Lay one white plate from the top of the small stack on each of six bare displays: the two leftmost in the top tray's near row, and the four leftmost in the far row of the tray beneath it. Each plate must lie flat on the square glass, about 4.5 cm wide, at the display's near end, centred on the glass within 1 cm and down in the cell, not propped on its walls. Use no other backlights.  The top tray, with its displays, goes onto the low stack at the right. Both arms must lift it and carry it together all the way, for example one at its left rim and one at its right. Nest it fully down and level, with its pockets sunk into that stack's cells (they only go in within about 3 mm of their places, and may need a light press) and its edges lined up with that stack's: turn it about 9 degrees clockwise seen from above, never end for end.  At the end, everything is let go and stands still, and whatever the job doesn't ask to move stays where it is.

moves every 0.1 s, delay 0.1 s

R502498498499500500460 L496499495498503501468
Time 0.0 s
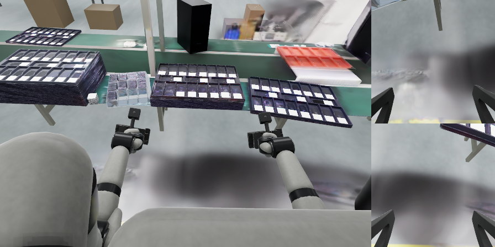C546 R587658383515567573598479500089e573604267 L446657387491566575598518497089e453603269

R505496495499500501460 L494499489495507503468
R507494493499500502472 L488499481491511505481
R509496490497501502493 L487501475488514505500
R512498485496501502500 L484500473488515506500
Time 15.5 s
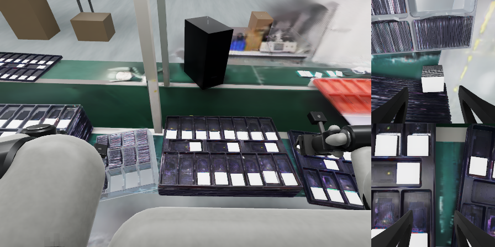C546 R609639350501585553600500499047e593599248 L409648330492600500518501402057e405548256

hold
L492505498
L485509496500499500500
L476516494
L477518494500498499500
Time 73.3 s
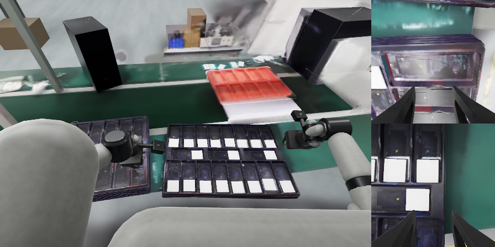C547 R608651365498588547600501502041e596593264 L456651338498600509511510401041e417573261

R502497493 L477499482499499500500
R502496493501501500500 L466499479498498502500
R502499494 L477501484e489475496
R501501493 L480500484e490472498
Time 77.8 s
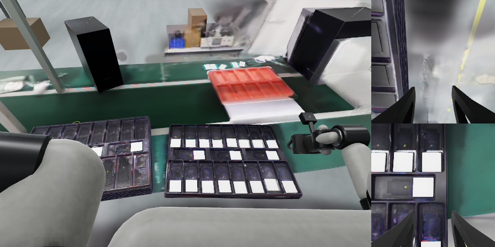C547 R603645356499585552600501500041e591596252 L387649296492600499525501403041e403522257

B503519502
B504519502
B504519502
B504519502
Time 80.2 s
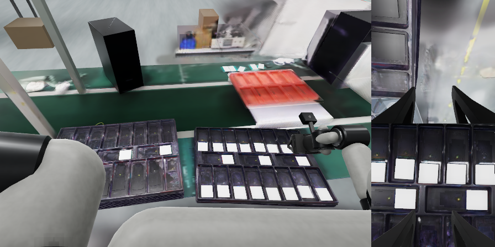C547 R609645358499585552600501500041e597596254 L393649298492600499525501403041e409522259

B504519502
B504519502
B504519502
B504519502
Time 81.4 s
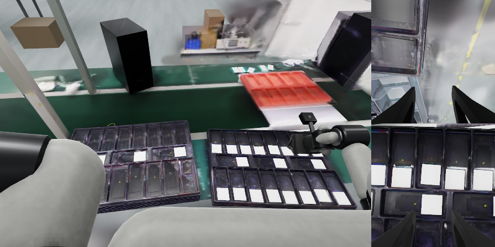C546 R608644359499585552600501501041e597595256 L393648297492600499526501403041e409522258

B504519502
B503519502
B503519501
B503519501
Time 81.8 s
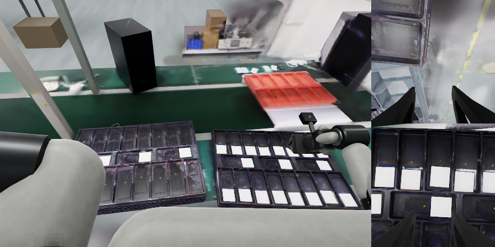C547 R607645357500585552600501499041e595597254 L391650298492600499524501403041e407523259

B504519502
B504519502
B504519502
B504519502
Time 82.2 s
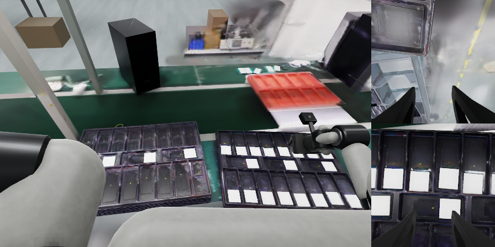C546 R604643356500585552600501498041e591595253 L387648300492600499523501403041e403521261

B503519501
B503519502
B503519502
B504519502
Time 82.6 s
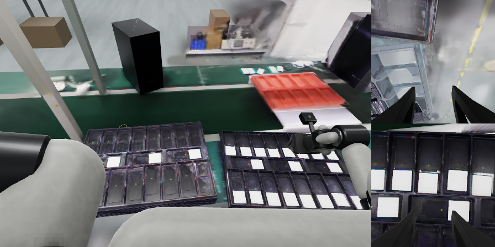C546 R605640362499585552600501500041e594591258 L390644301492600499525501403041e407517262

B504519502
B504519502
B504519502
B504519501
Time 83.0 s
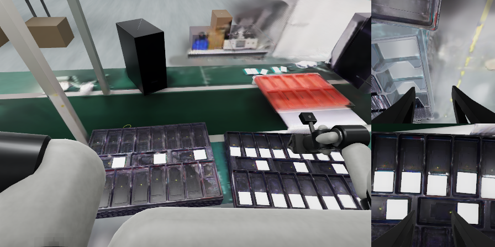C547 R608646357499585552600501500041e597597253 L392650295492600499526501403041e409523256

B504520501
B503520502
B503520502
B503519502
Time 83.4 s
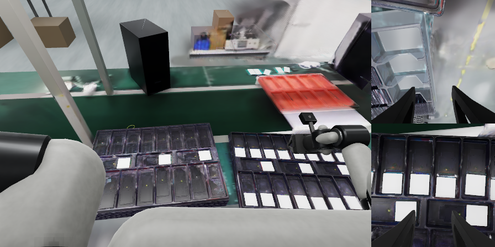C546 R604643355500585552600501499041e592594251 L388647296492600499524501403041e404520257

B504519502
B504519501
B504519501
B504519502
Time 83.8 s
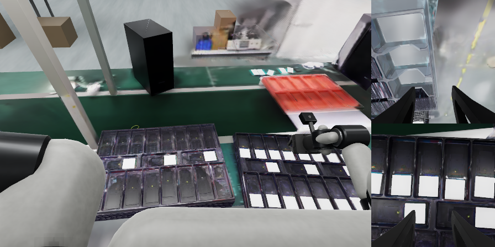C546 R608643360499585552600501501041e597594256 L392647298492600499526501403041e409520259

B504519502
B504519502
B503519502
B503519502
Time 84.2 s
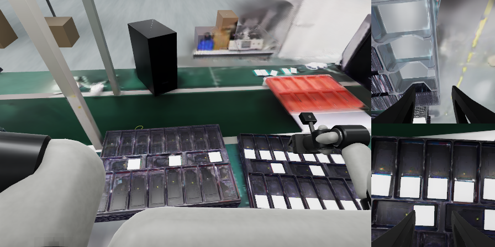C547 R607647357499585552600501500041e596598253 L392651296492600499525501403041e408524257

B503519501
B504519501
B504519502
B504519502
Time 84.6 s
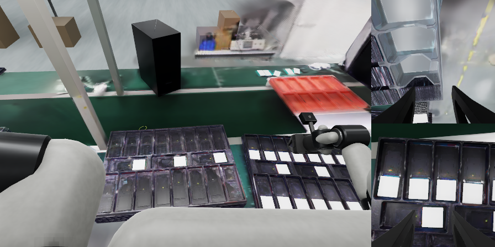C546 R607642359499585552600501500041e596593255 L392646299492600499525501403041e408520260

B504519502
B504519502
B504519501
B503519501
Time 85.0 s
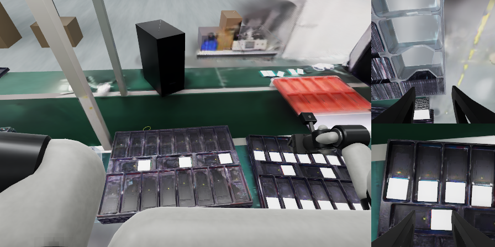C547 R607643356500585552600501499041e595595253 L391648298492600499524501403041e407521258

B503519502
B503519502
B504519502
B504519502
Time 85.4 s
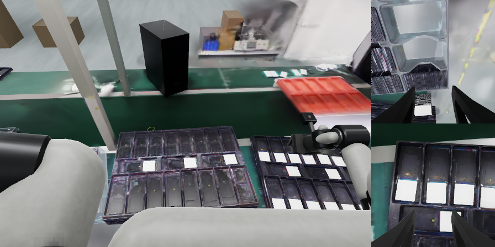C547 R608645358499585552600501500041e597596254 L393649297492600499525501403041e410523257

B504519502
B504519502
B504520502
B504520502
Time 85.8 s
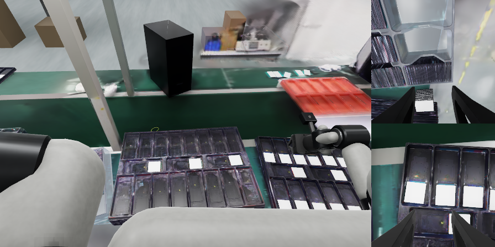C546 R606644361499585552600501501041e596596257 L392649298492600499526501404041e409522259

B504520501
B503519501
B503519502
B503519502
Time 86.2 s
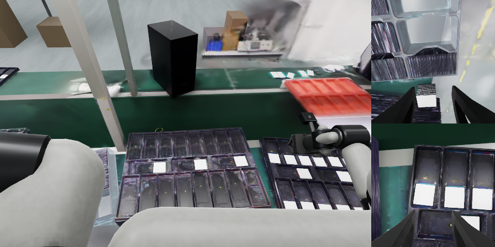C547 R610646354500585552600501500041e598597250 L394650294492600499525501403041e410524255

B504519502
B504519502
B504519501
B504519501
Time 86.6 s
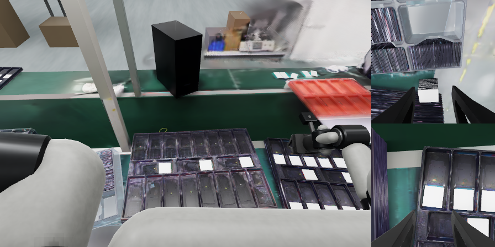C547 R608646358498585552600501502041e598597254 L393650294492600499527501404041e411523255

B504519502
B504519502
B504519502
B503519502
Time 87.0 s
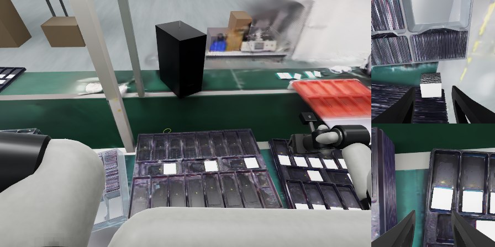C546 R606644359499585552600501500041e595595255 L390648298492600499525501403041e407521259

B503519502
B503514501
B502509500
B501505500
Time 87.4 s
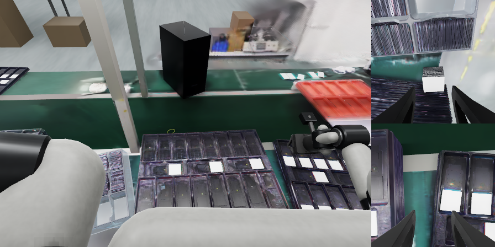C547 R606642360499585552600501501041e595593256 L390646298492600499526501403041e407520259

hold
hold
hold
hold
L493505497500499501517
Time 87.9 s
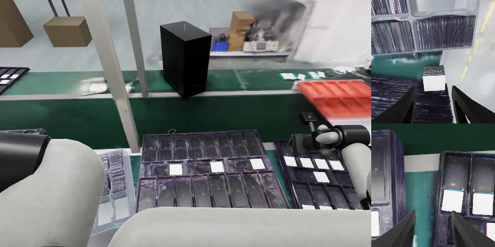C547 R606642360499585552600501501041e595593256 L391646298492600499526501403041e407520259

L486510495500499501517
L479517491500498500510
L480519492
L481517493500499500500
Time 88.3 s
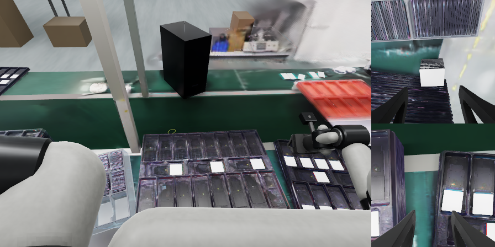C547 R606642360499585552600501501041e595593256 L384650295491600498528500404058e407523259

L492511497
L496511499
L495512499
L494513497
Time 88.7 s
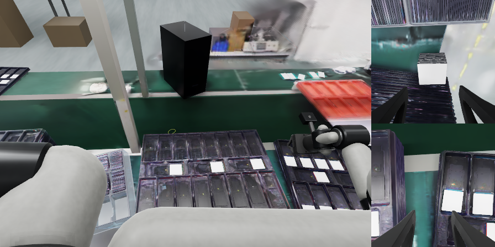C547 R606642360499585552600501501041e595593256 L379655294491600498529501404058e406528258

L498512497
L499510498
L500506499
L501506499
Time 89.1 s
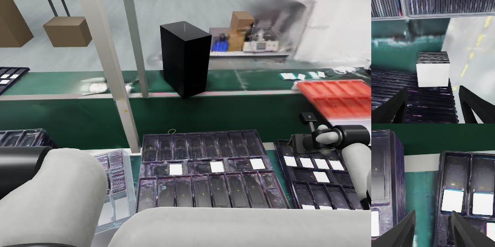C547 R606642360499585552600501501041e595593256 L377658293491600498529501404058e405532258

L502508500
L502510499
L502509498
L502505499
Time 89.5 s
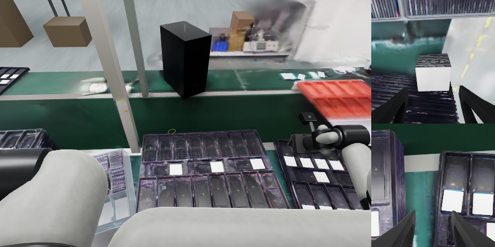C547 R606642360499585552600501501041e595593256 L377661293491600499529501404058e405535257

L501502500
hold
hold
hold
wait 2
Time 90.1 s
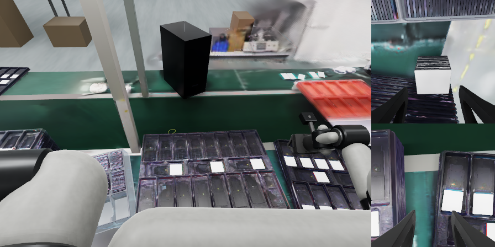C547 R606642360499585552600501501041e595593256 L377662293491600498529501404058e405536257

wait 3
L500505500
L500509500
L502510499
L502509498
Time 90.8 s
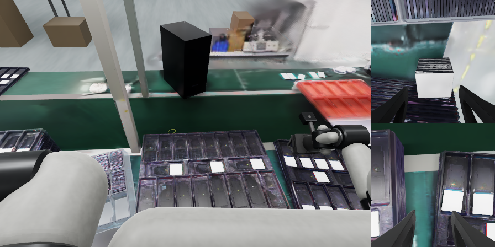C547 R606642360499585552600501501041e595593256 L377664294492600498528501404058e404538257

L500507499
L500507500
L500505499
L500505499
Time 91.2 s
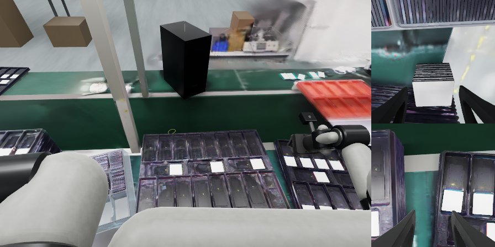C547 R606642360499585552600501501041e595593256 L377667293492600498528501404058e404541256

L499505499
L500503500
hold
hold
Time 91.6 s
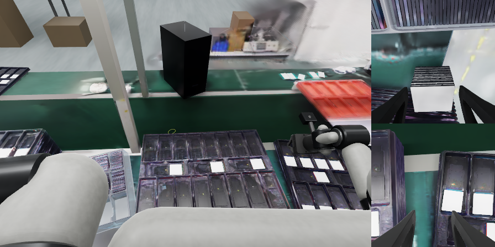C547 R606642360499585552600501501041e595593256 L377668293492600498528501404058e404543256

hold
hold
L500499500
hold
hold
hold
hold
L500499500
L500498500
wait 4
L500499501500501500485
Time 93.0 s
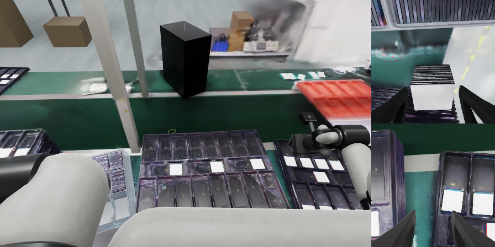C547 R606642360499585552600501501041e595593256 L377668293491600498528501404058e404543256

L500499500500501500485
L500500500500500500493
hold
hold
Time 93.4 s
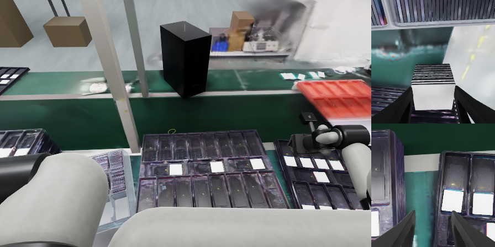C547 R606642360499585552600501501041e595593256 L377668293491600498528501404046e404542256

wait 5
L500489500
L501479500
L505464505
L509454511
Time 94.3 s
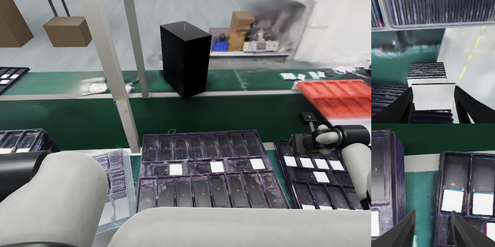C547 R606642360499585552600501501041e595593256 L379663292492600497529499404046e405537257

L519465516501502502500
L523481518501502502500
L532493517
L533497515500501500500
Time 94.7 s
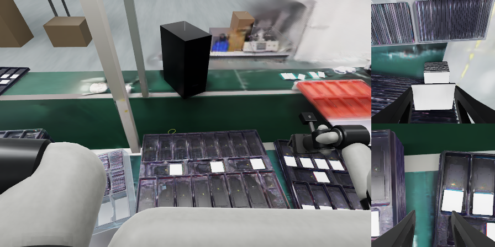C547 R606642360499585552600501501041e595593256 L389652298491600498527500404046e406526258

L533498517
L535499520500502499500
L521499513
L520499512501502500500
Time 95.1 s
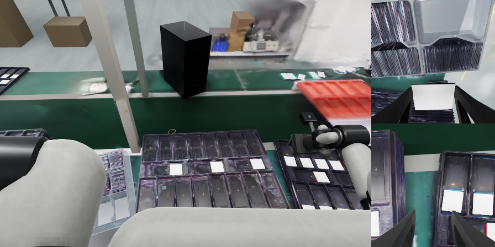C547 R606642360499585552600501501041e595593256 L401651304492600498525500403046e405528258

L526499513
L537499520
L524500513
L521500512500502500500
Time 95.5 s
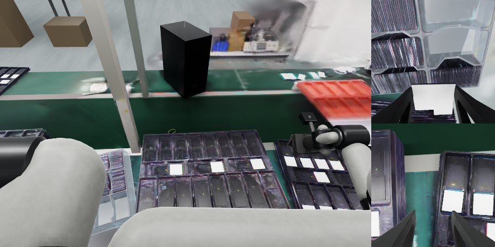C547 R606642360499585552600501501041e595593256 L410651309491600498524501403046e405532258

L525500514
L538500519
L526503508
L524502508500501498500
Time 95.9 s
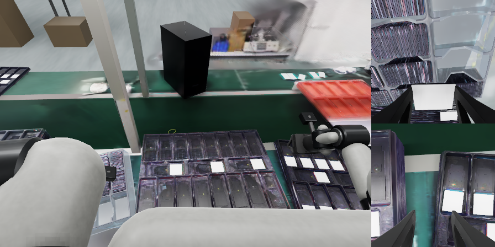C547 R606642360499585552600501501041e595593256 L420650315490599499523501403047e404539258

L525500512
L537500518500502499500
L526502509
L525502509e506519504
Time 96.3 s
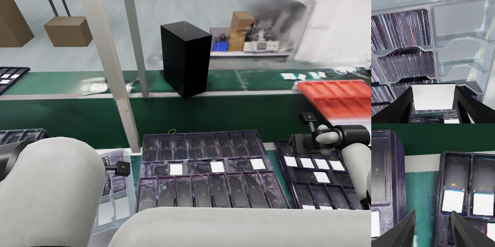C547 R606642360499585552600501501041e595593256 L429650319490599499520501402047e405549258

L526500512500501500500e508521508
L538498520
L523496518
L523499513
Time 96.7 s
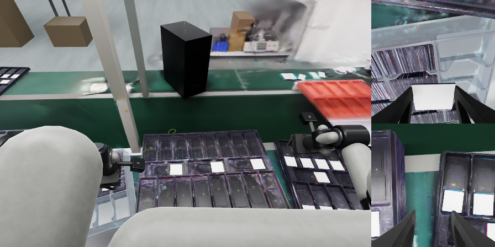C547 R606642360499585552600501501041e595593256 L442650325491600500518502402047e409559260

L525501512499501500500
L537499518
L524497514
L521497514e511506516
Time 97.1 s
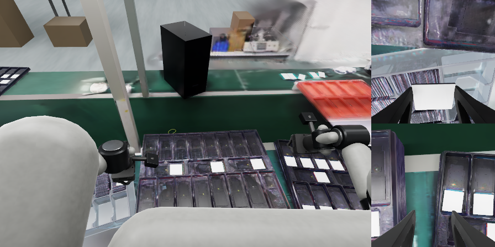C547 R606642360499585552600501501041e595593256 L451651329491600499517500402047e413565264

L524500514500501501500e515508521
L536498520
L524495516
L523497513
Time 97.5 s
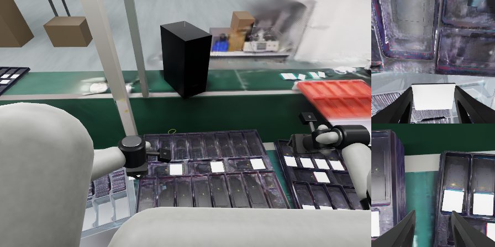C547 R606642360499585552600501501041e595593256 L460650334491600499516501401047e419569271

L524500513499501501500
L537499517
L525496514
L523497514
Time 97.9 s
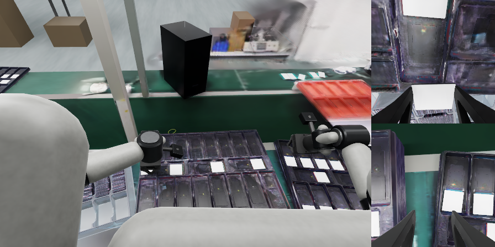C547 R606642360499585552600501501041e595593256 L471650339490600499515500401047e425572278

L525500513500501500500
L537499516
L526497511
L522498512e517496518
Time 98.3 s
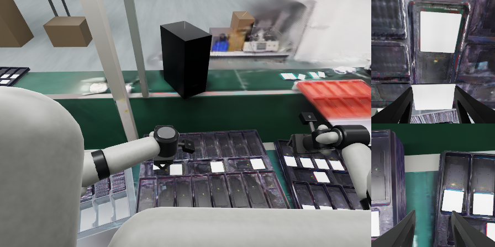C547 R606642360499585552600501501041e595593256 L481650344491600499513500401047e433574285

L525500513500501501500e522496521
L536497519
L527494514
L525497511
